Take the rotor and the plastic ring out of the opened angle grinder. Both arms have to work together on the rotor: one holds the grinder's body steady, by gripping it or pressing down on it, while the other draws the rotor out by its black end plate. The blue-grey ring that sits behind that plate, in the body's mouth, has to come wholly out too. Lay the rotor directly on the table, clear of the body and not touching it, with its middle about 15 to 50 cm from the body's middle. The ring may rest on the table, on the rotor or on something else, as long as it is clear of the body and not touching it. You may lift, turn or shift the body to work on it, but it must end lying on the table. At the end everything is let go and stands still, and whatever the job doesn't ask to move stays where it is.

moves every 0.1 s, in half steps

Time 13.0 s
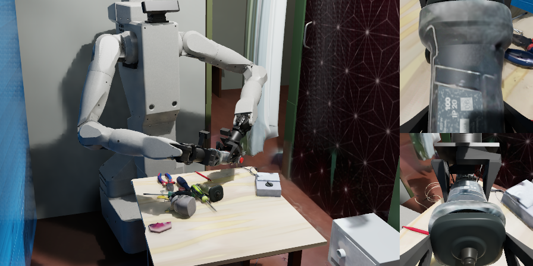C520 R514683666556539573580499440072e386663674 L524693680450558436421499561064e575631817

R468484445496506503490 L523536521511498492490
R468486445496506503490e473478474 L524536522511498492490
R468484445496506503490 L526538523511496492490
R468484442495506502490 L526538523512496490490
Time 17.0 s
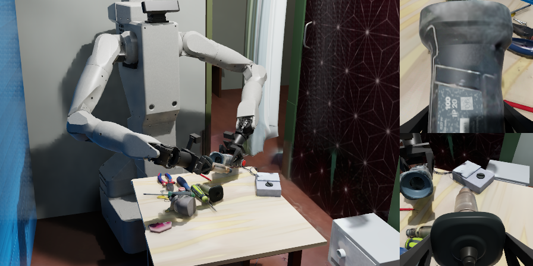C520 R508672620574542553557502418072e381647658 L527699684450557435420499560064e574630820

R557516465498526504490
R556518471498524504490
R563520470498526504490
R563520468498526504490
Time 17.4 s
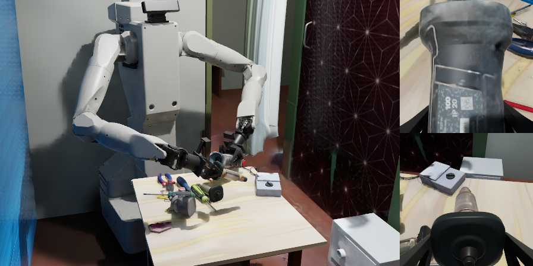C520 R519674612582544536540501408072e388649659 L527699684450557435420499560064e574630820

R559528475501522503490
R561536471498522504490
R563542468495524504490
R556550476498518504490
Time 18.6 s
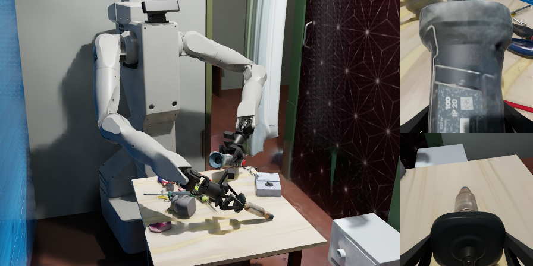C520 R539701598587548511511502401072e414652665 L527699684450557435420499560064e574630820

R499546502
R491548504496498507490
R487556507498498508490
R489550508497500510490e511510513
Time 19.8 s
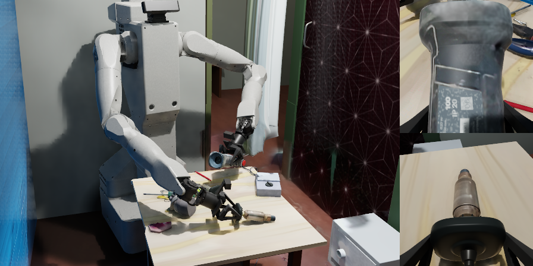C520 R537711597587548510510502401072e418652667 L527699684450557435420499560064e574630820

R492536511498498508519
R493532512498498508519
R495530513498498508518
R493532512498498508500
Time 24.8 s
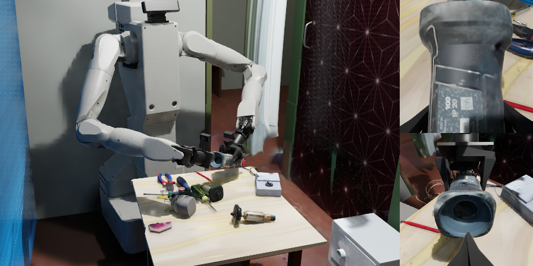C520 R514685664554540574580501440000e386659669 L527698684450557435420499560064e574630820

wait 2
R513510523
R526522545
R531526557
R530524555
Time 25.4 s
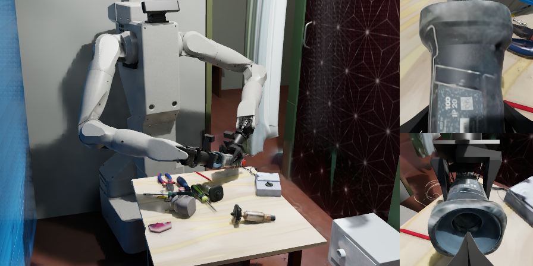C520 R519690673554540574581501441000e389661672 L527698684450557435420499560064e574630820

R523514533
R518512521
R509506509
R504506505
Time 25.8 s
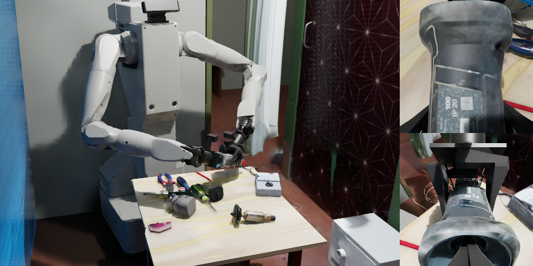C520 R522690676554540574581500441000e391663674 L527698684450557435420499560064e574630820

R500504500499500502540
R501502498499500502540
R501502498500500500540
R500502500500500500530
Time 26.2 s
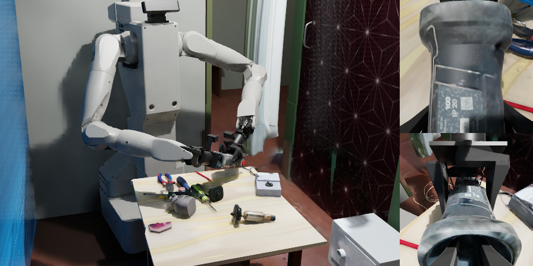C520 R522691676554541574581500441019e391663674 L527698684450557435420498560064e574630820

R500502500500500500530
R501500498500502500530
R493498492500502500530
R489492483500500500530
R480488474500500500530
R476486469500500500530
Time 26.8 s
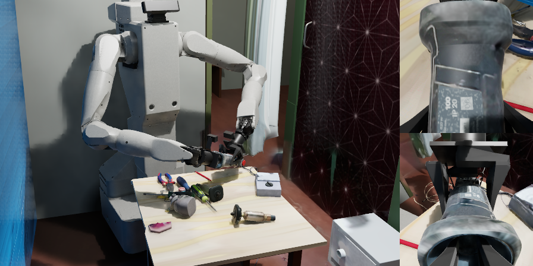C520 R521690676554540574581500441019e391663674 L527698684450556435420499560064e574630820

R474486468500502500530
R474488464499502502530 L504504500
R474488459497502501530 L508508502
R474490459497502501530 L510508503
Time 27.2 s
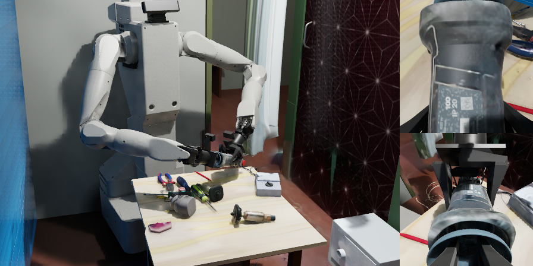C520 R519688672554540574581500441019e389662672 L528698683450557434420499560064e574630820

R479492468497502501530 L504502502
R484494480499500502530 L495498502
R485492481500500500530 L494498499
R486492479500502500530 L496498500
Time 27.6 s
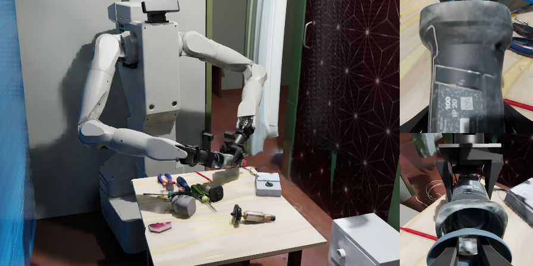C520 R517687669554540574581501441019e388660671 L528699684451557435420499560064e574630820

R486496484500502500530 L496498500
R487498486498502499530 L496498500
R490498488498500499530
R491498491500500500530
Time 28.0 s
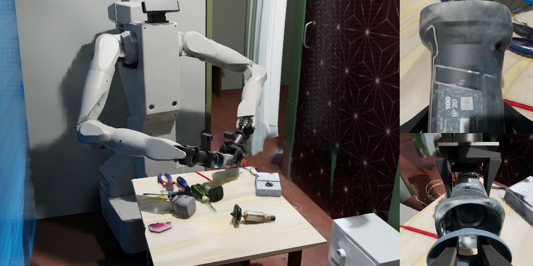C520 R516687668554541574580501441019e387660671 L528699684450557435420499560064e574630820

R493498492500500500530
R493498492500500500530
R493498492500500500530
R497498494500500500530
R497500496500500500530
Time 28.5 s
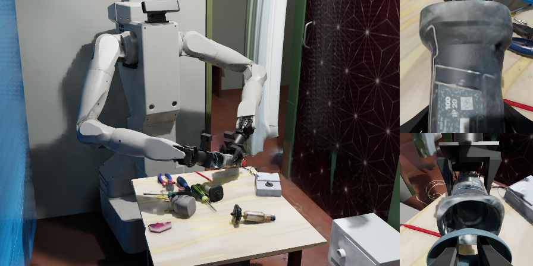C520 R515686667554540574580501441019e386660670 L528699684450557435420499560064e574630820

R500500500500500500530
R500500500500500500530
R500500500500500500530
R498506474496508507530 L501500498501490498490
R496510448492514511530 L502502496501480498490
R493512424489520517530 L501504498503476499490
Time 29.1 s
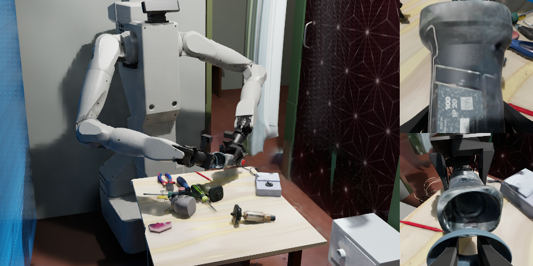C520 R515687662556545570577503437019e386659669 L529698682457557430415500552064e574630821

R491514416486520518530 L497508501504476500490
R491512418486520518530 L499510502504474500490
R494512422489520517530 L497508501504474500490
R496514423489520517530 L493510501504474500490
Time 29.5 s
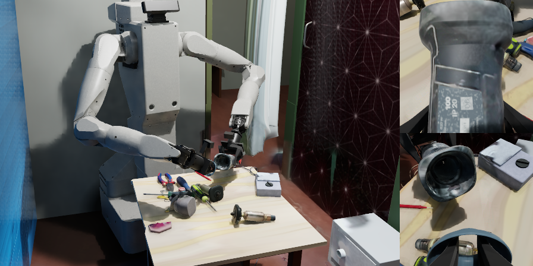C520 R514691645559558556566507425019e386654664 L530699682474559424405500533064e571632823

R496514423489520517530 L491510500504476500490
R494512422489520517530 L492510498504476502490
R492512421489520517530 L494510499504476500490
R493514424488520518530 L494510499504476500490
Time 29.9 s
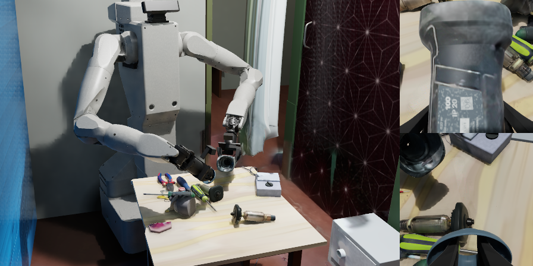C520 R513692631559567545555508417019e387651661 L531700681487560421401500517064e568637823

R493514424488520518530 L492514498504476500490e466542504
R495514425489518517530 L492516498507476499490e461548502
R495512425487518516530 L489520499509476500490
R498512427487520516530 L485530499515480501490
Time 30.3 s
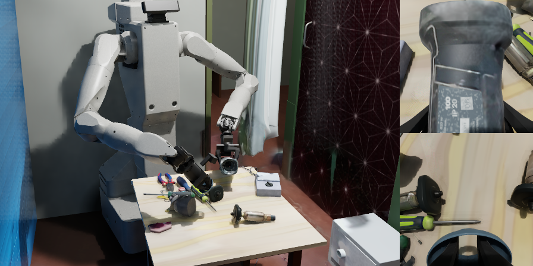C520 R510696615555577531542506410019e389647657 L531703680501564424400500499064e562644823

R501510430489520517530e532488490 L488536496518482500490
R505512432489518517530 L496536491518484500490
R511518438492518516530 L501542489521488500490
R511518438490518515530 L501548489524494502490
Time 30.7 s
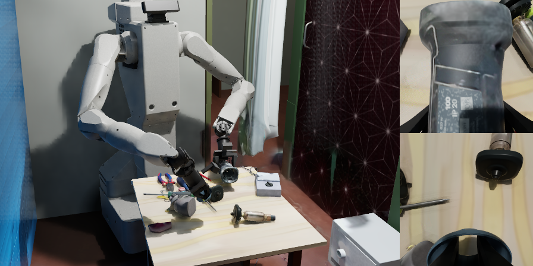C520 R508699600549585518528504404019e394645655 L530710679507574434401499488064e556652819

R508522438490518515530 L501548489524496502490
R508538452492516514530 L500536491514498499490
R508554459494516515530 L498528495505500498490
R511546479496510512530 L498520499
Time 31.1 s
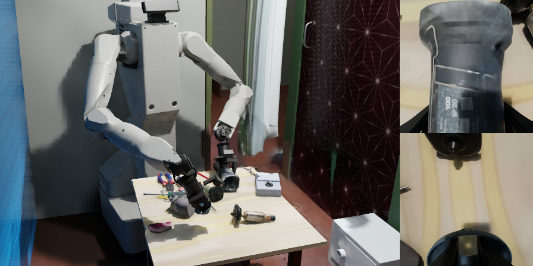C520 R506707588541591507516501401019e402643654 L531716678508579440401499486064e554656814

R515552490500508509530 L499516502e514492491
R515560490498508508530 L500510500e516490491
R514554491498508508530 L503504499
R516540504500502504530 L512502499
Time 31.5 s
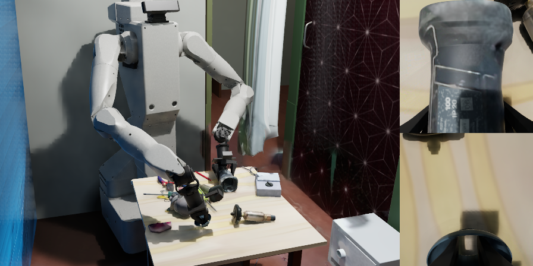C520 R506717585537593504509501400019e409643656 L529718677507579440401498486064e555656813

R516530504500498500530 L508504502
R514520503500498500530 L505504503
R510514503500500500530 L505504503
R511506506500498500488 L505504503502502496527e512490495
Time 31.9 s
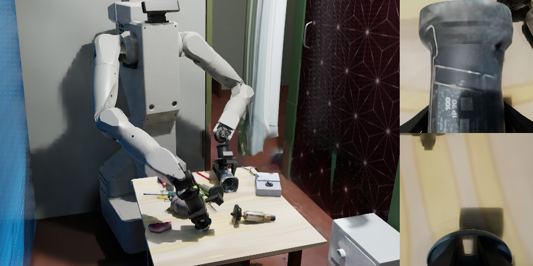C520 R506721584537593505509501400019e412643657 L530718677507579440401499486064e555655813

R512502507498498499488 L503504504502502496527e512490495
R512500507500498500490 L504500502501500498525
R512500507 L500512509504500500506
R514498508 L490520515
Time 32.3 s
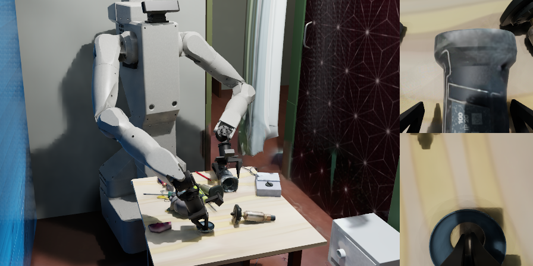C520 R506721584537593504509501400006e413643657 L532715675509578438401500486089e557654812

R513498509 L491516513
R500500500 L500500500500500500500
R500500500 L500500500
hold
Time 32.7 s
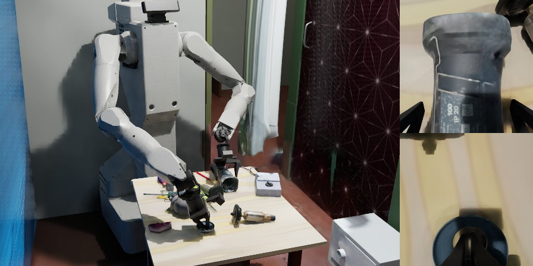C520 R507721585537593505510501401006e413643657 L530716676508579439401500487089e557654812

L501504503
R500484500 L502484510502500501500
R499468502 L500468518504500502500
R494438499 L500434534
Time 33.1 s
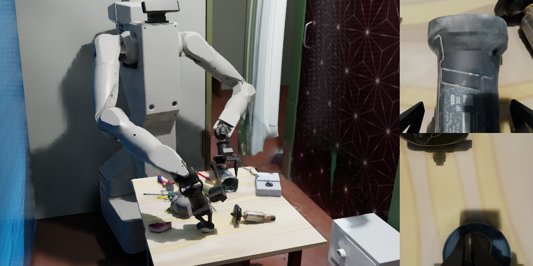C520 R510717587537593506512502401006e412643656 L530712679508579439401499486089e558652814

R476422490 L498412542
R463410480 L495400552
R459408478 L493400555
R474440481 L494442537e531454523
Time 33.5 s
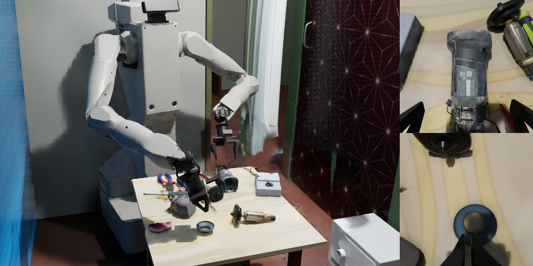C520 R506701586537593506512501401006e404640652 L529693687508579439401499486089e563644821

R485474485 L496482516e517476507
R490500493 L503506504
R491506500 L502498496
R493506501 L502498496
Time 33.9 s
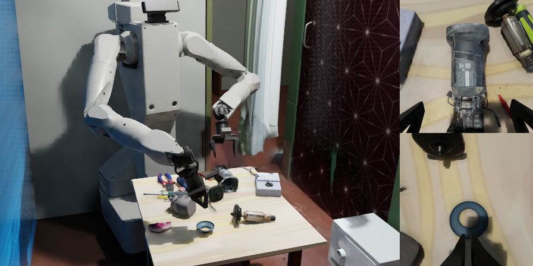C520 R506698585537593505512501401006e402639651 L529693689508580441401500487089e565642822

R494506499
R493502496
R495500497
R496500498
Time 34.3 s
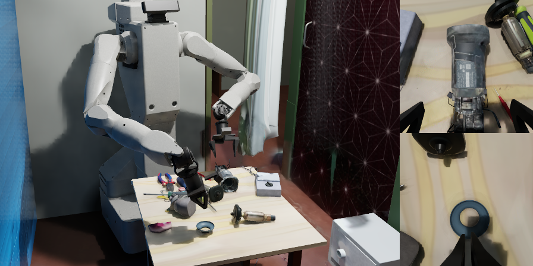C520 R505699585537593505511501401006e402639651 L529693689508580440401500487089e565642822

R496500498
hold
hold
hold
R500500500500502500540
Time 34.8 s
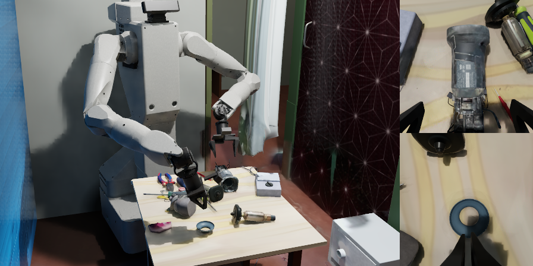C520 R505699584537593505511501401019e402639651 L529693689508580440401500487089e565642822

R501498498500502500540
R500500500500500500540
R502498501498500499540
R500498500498500499540
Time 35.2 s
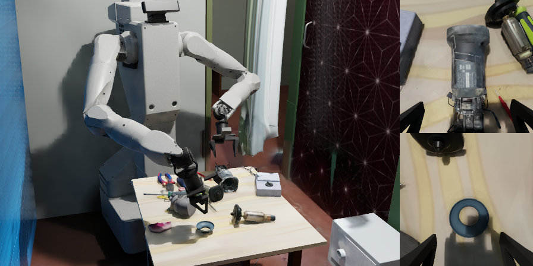C520 R505699585537593504511500401073e402639651 L529693689508580440401500487089e565642822

R500500500500500500524
R500502500500500500508
hold
hold
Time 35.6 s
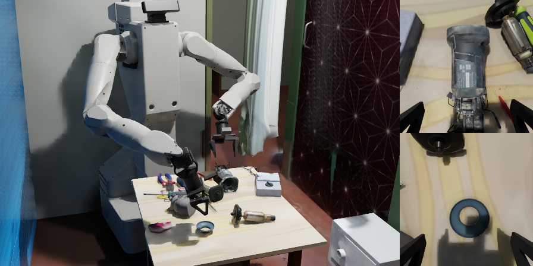C520 R505699585537593504511500401088e401639651 L529693689508580440401500487089e565642822

hold
hold
hold
hold
